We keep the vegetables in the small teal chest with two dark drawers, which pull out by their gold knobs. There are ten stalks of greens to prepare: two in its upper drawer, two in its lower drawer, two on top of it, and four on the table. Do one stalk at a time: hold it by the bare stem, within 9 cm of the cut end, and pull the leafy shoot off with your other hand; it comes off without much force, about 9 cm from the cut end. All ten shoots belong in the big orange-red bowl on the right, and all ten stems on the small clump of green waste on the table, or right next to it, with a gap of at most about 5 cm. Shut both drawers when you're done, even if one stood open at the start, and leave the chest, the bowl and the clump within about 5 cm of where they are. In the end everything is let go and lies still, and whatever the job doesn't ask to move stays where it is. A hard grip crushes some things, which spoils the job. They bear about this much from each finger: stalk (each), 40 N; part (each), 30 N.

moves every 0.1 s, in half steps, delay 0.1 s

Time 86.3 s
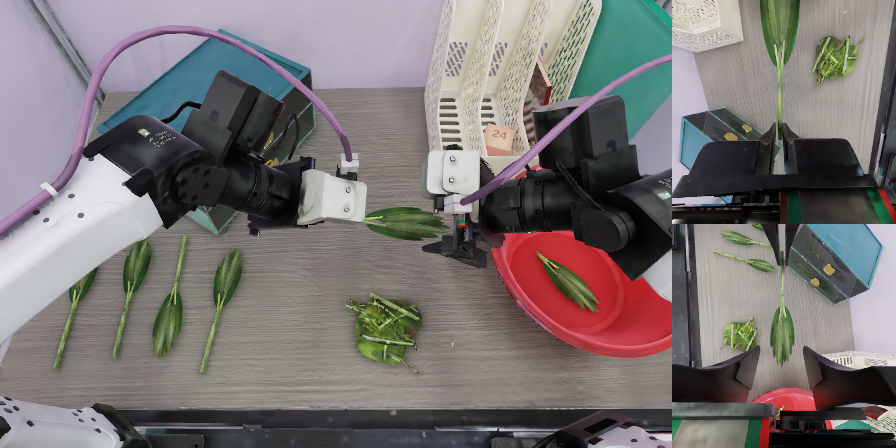C559 R527618318422556528511468594071 L490624325560577521490534406007

L500508502
L500508500
L500508500
L500508500
L500508500
L500508500
L500506500
L500506500
hold
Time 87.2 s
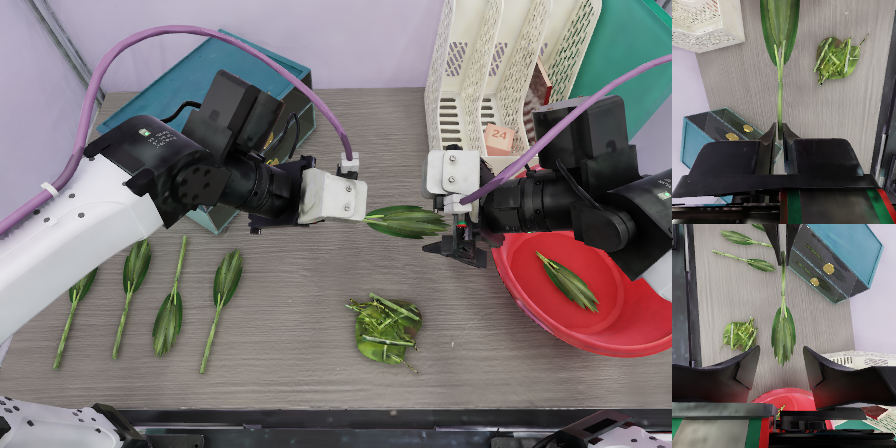C559 R527618318422556528511468594071 L491625325559578521490533406007

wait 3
R495510505
R489524513
R486534518
R485542520
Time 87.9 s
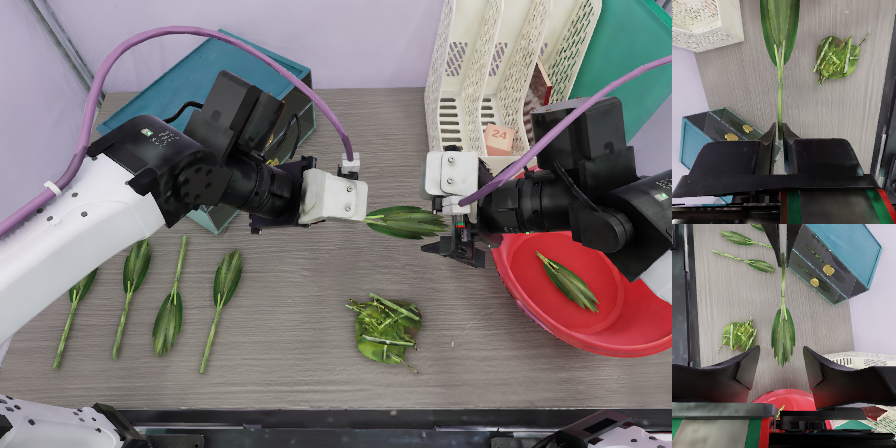C559 R526619318421555528510467594071 L491625325559578521490533406007

R487542524
R487538524500504502500
R489534523
R489532521
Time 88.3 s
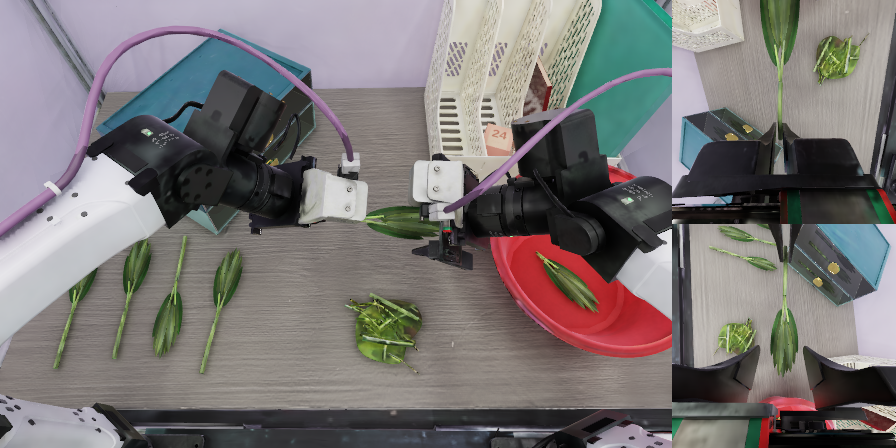C559 R525624320421555527509467594071 L491625325559578521490533406007

R491528521
R491528521
R496524517500504498494
R500518515500504498494
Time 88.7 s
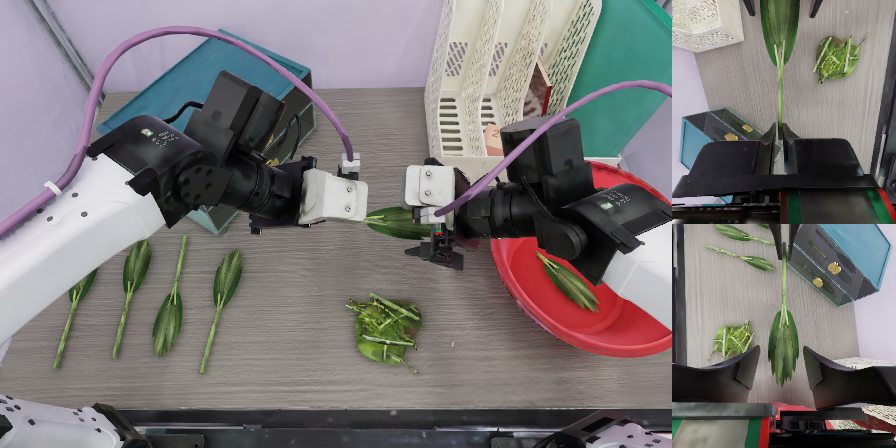C559 R523627321420554527510467594071 L491625325559578521490533406007

R501514512498504499488
R502512510498504499488
R502514508498504499488
R502512508498504499488
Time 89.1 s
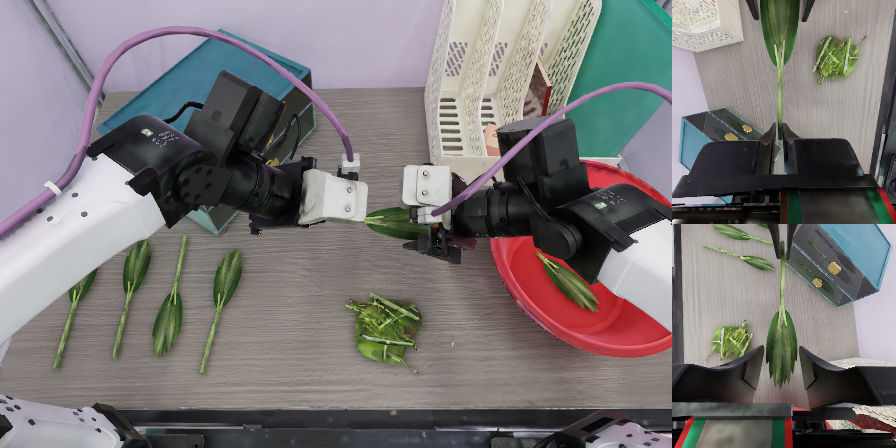C559 R522628322420554528510466594056 L490625325559578521489533406007

R503512505498504499488
R503510503498504499488
R502506501498502499488
R502502501500502498488
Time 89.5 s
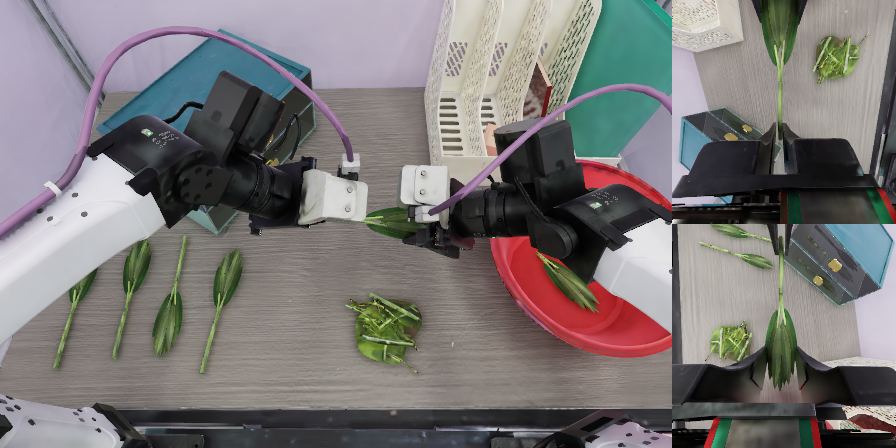C559 R522629323421554528511467594043 L490625325559578521489533406007

R502502501500502498488
R502502501500502498494
R502502501500502498494
R510502499500502498494
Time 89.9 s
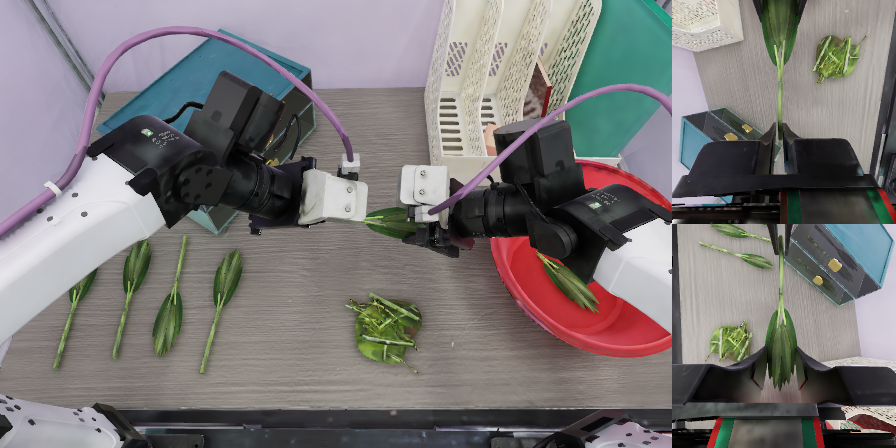C559 R522629323421554528511467594042 L490625325559578521490533406006

R518500499500502498504
R526500498
R530500495
R533500494
R529500493
R531500492
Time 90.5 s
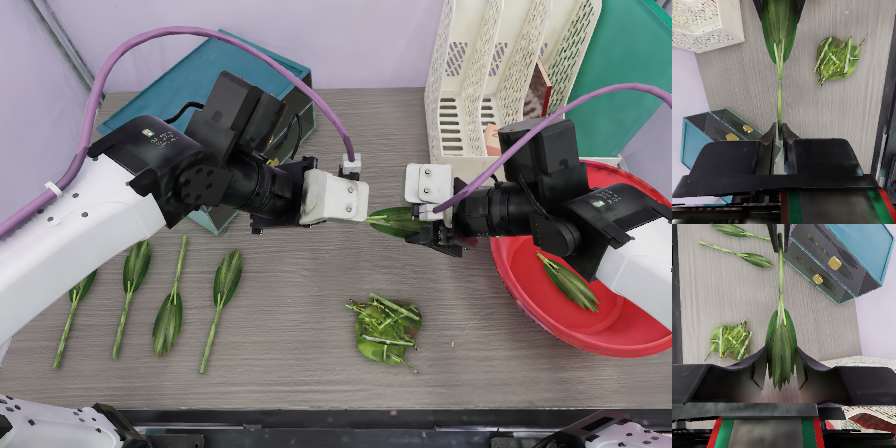C559 R525630323422555529512468594042 L491625325559578521489533406006

R526496489
R523492486502494501500
R517490485502494501500
R508488483503492503500
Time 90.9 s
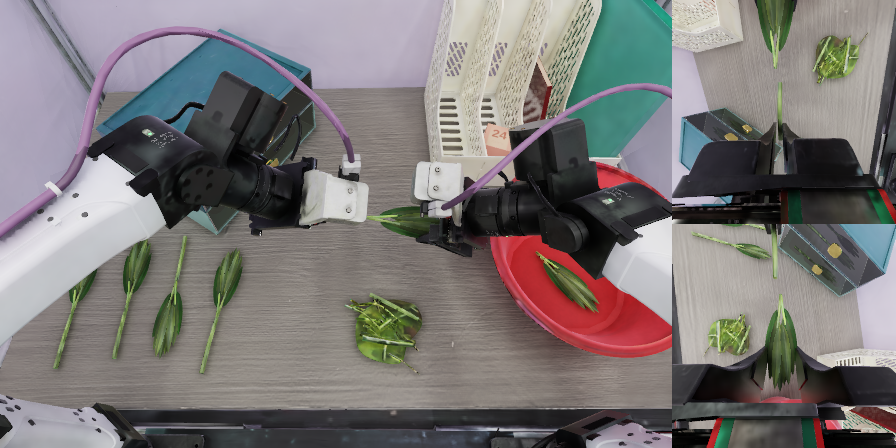C559 R529631324423557530514469594042 L491625325559578521489533406006

R501488481503490503500
R499486482503490503500
R500486484503492505500
R500486484503492505500
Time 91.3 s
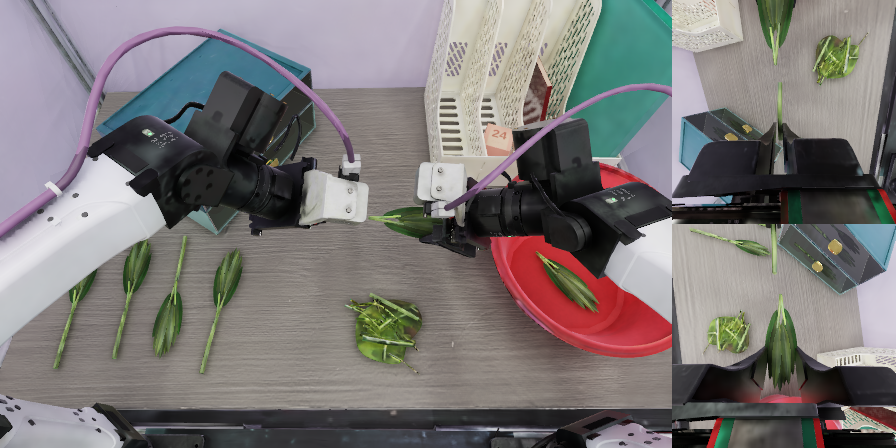C559 R529631324424557530513469594042 L491625325559578521489533406006

R499486486503492505500
R498492490501494504500
R497498495
hold
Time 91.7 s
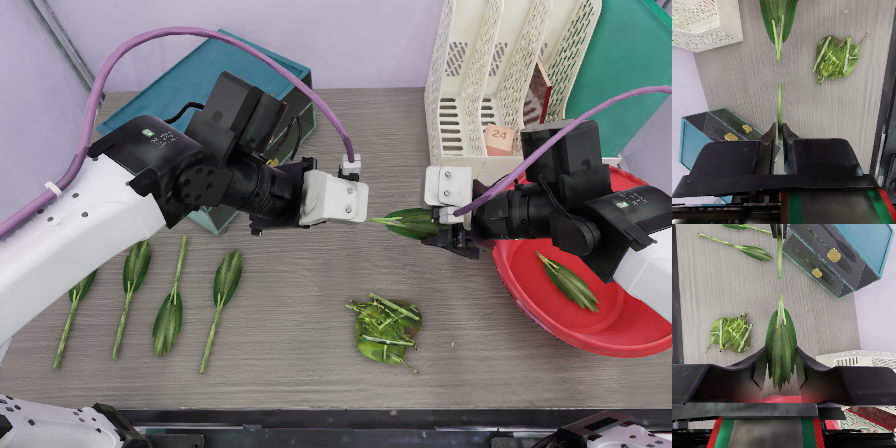C559 R529629322422555529511467594042 L491625325559578521489533406006

hold
hold
hold
R527500501493514498500 L511510493
R556500500486526495500 L520520489498504500500
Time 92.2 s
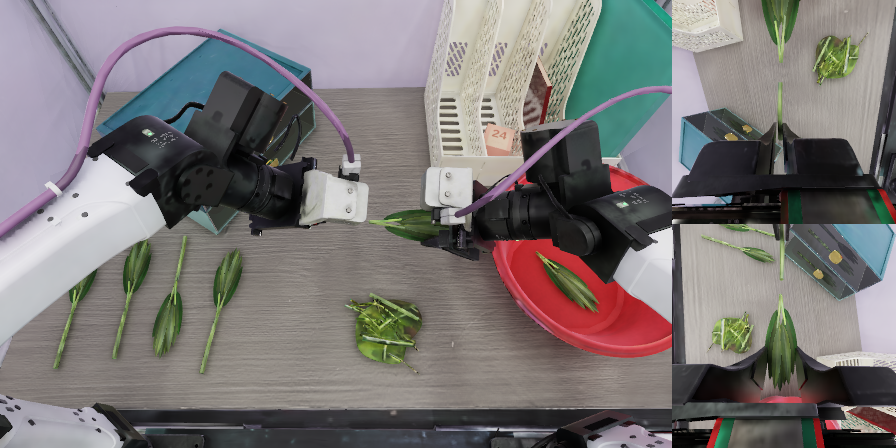C559 R529629322421555528511468594042 L491625325559578521489533406006

R582500500480538493500 L534536479492510502500
R594496495477544491500 L544554470486516503500
R571496495482534492500 L537554474486514503500
R571494495480536493500 L540560471485516506500
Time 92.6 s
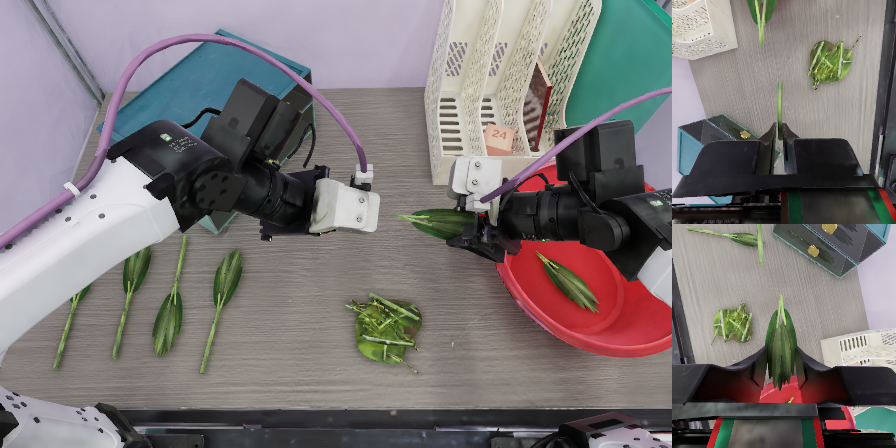C559 R540630322427559535524475594042 L495628322559579515484530406006

R578490497480540493500 L543560466485520506500
R566484502483536492500 L538552472486518503500
R573480502483538492500 L542554469486520503500
R577480501481540490500 L542550471486520503500
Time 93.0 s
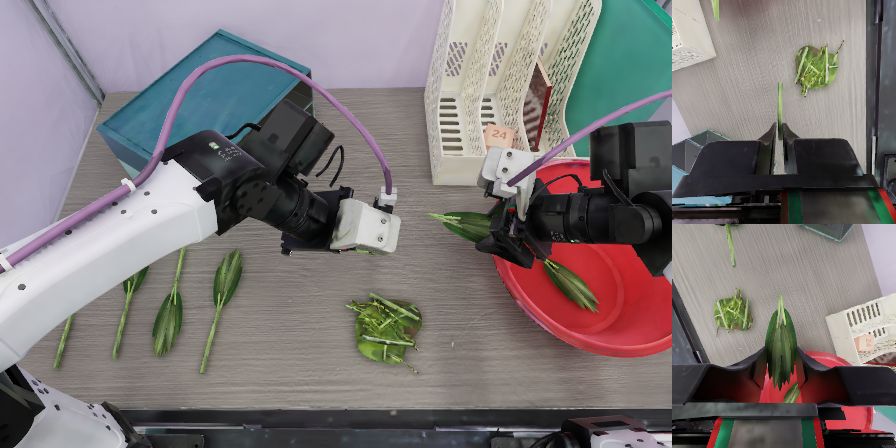C559 R551631320435565539539485591042 L501637318557582503476521405006

R568482501485534491500 L537538474490518502500
R577486501483538490500 L541542473488520503500
R580490496479540491500 L540540471488520501500
R568490499482534492500 L533528477492516500500
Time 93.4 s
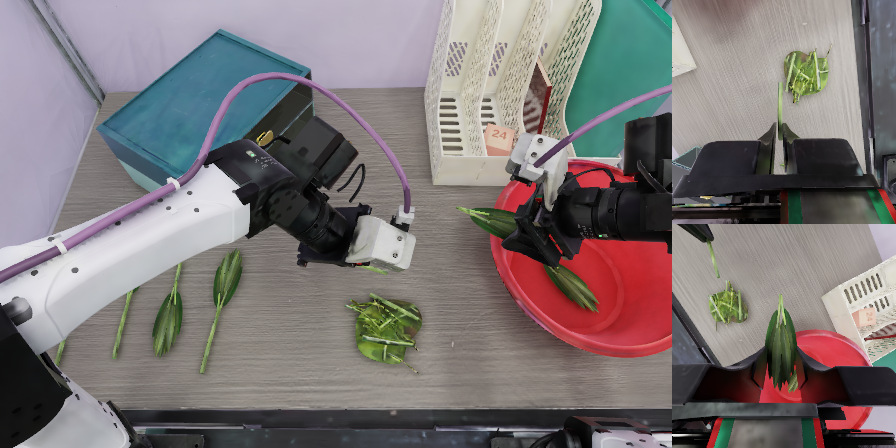C559 R561629320443569544554490584042 L506643315555583494468514406006

R577492501479538491500 L532534473490518501500
R580496498477540489500 L534536471488518503500
R568496499479534491500 L528528479492516500500
R576498497479538491500 L527534475490516502500
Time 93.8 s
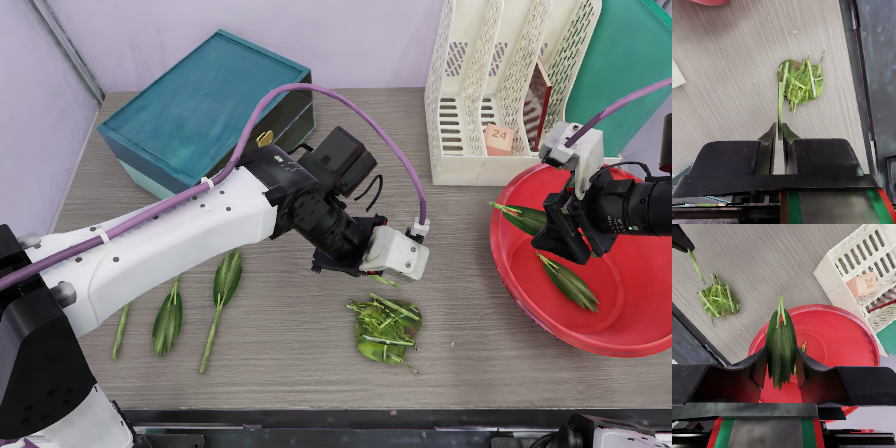C559 R571629320452574547566495575042 L510647312554583487462510408006

R581504496477540489500 L524536471488516503500
R569502497481534490500 L519530477490514502500
R574516498483530490500 L518534475488514503500
R571528495483526492500 L516532473489514505500
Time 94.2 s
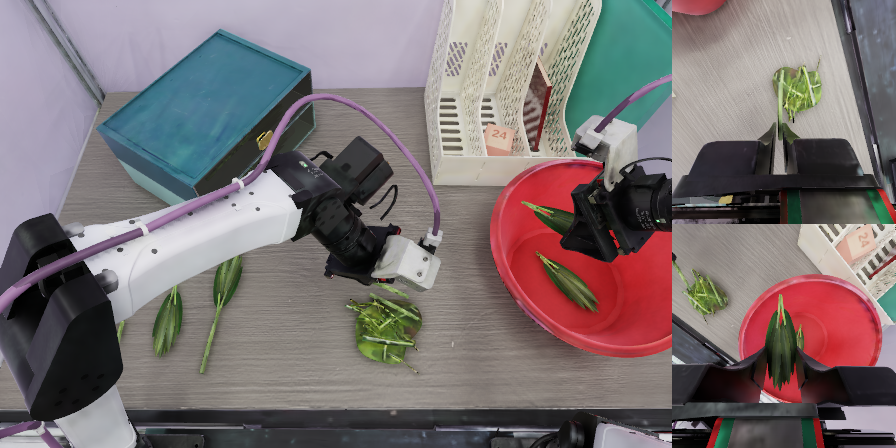C559 R582631319461580546577501564042 L514652310552583480457506410007

R567528497485524491500 L515526476490514502500
R561548497490516492500 L514530474491514504500
R549566496494506493500 L510532473489514505500
R540566496496502493500 L508528475489512505500
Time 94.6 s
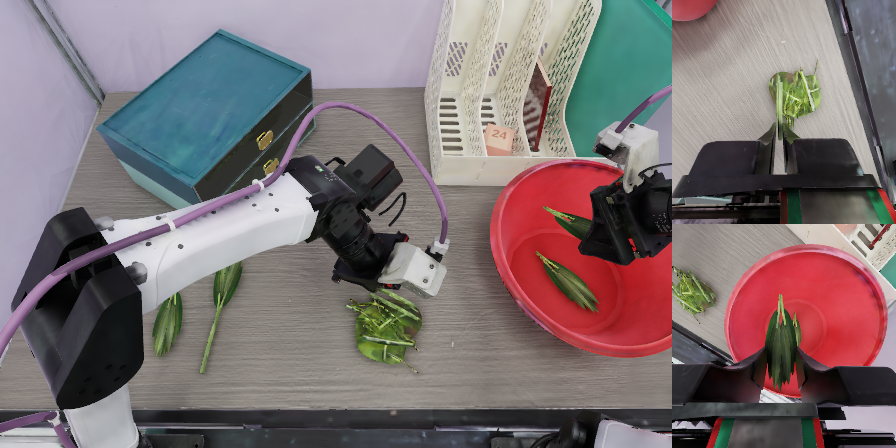C559 R590636318466582545583504555042 L516656309551583476452503412007

R532574502498500492500 L508530475491510504500
R523574511504498493500 L506534476492508502500
R519578512504498493500 L506536476494506501500
R517578512504500493500 L507540478494506501500
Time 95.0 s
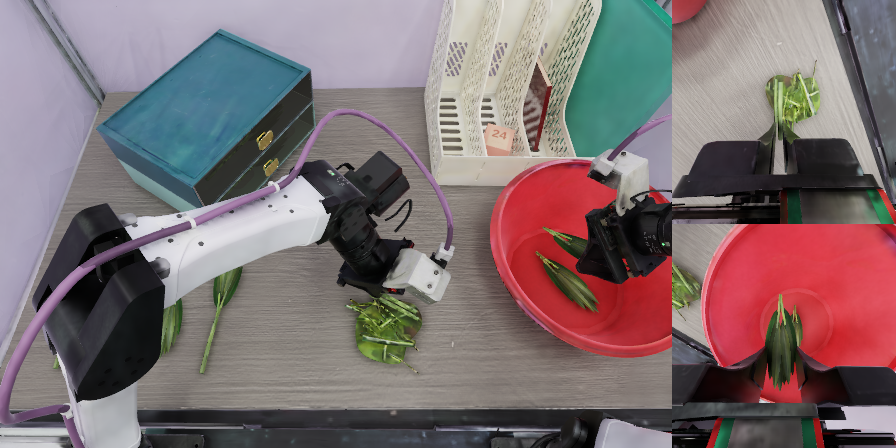C559 R592648316466584543583506555042 L518659308550582473450501413007

R517568518506498492500 L504546476495504503500
R517560518508500492500 L500550477495504503500
R517540518506500492500 L497542478495504503500
R515534517506500492500 L495540481495502503500
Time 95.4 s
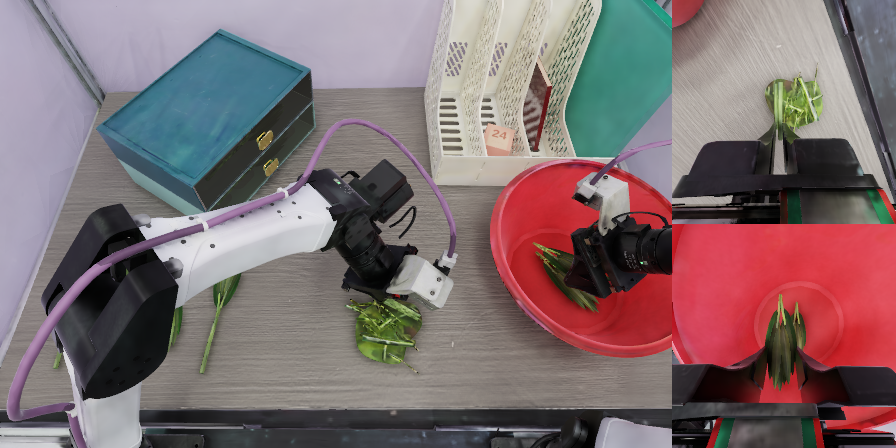C559 R593657316466584543583505555042 L519662307550582472449502414007

R514532515506500492500 L496536483495502503500
R511532510503500495500 L494536483495502503500
R510532506 L493538481493502506500
R513528509 L493536481493502506500
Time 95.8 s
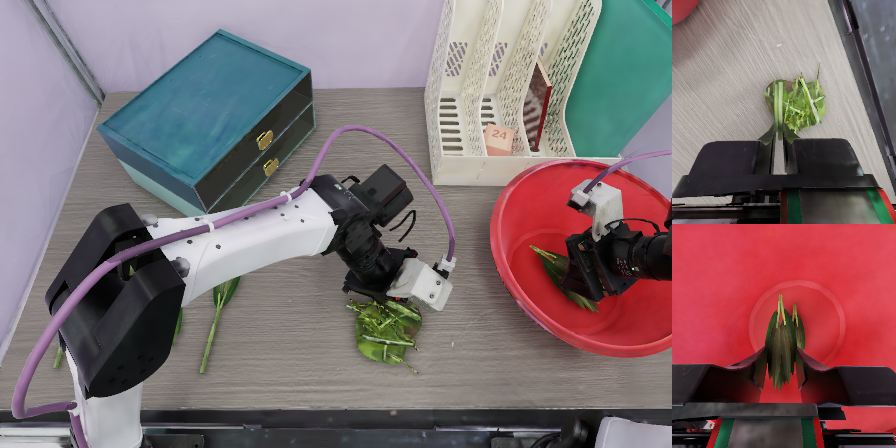C559 R593661316467583544583504555042 L520664307550582473449502414006

R510528508 L491536482493502506500
R508522506 L491532480493502504500
R507522504 L491532480495502503500
R507520504 L491534480495502503500
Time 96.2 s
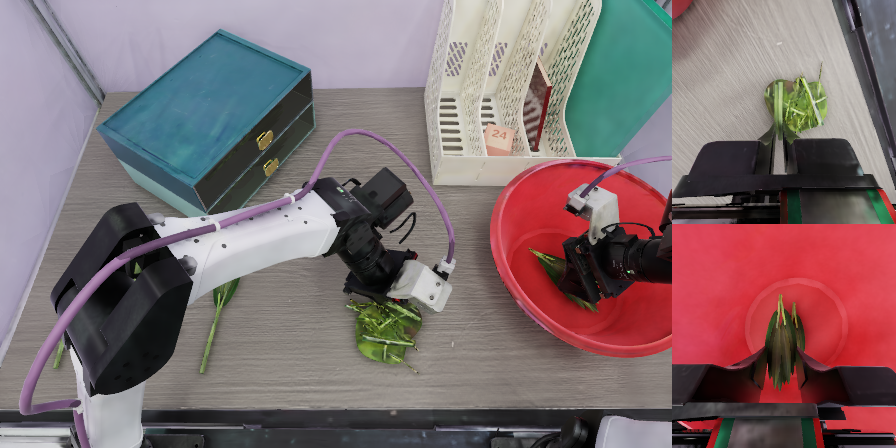C559 R594664317467583544583503555042 L520666307550582472449502414006

R507524504 L491532480495502503500
R507520502 L491528482495502503500
R507514504 L491524482493502506500
R507508504501500496518 L491522482493502506514
